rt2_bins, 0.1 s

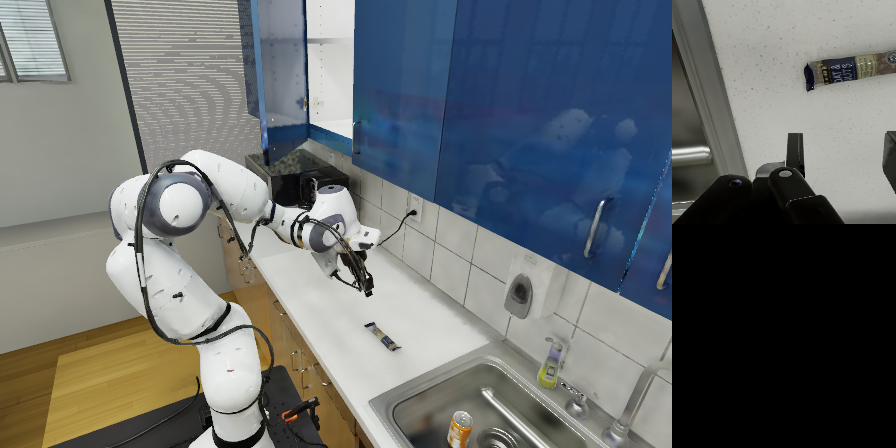R 427 171 296, 30 -4 -95, 9 100 -1, 42. Camera -70 -620 941, 41 81 -42, 89 -45 0

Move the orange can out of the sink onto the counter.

0 132 120 121 128 128 128 119
